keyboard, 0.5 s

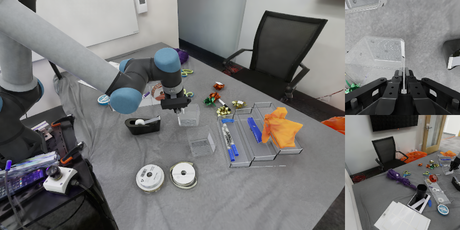R -9 516 596, 8 96 27, -100 8 -1, 3. Camera 613, -4 67 74, 100 6 0

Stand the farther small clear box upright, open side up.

> f1 s6 i7 x3
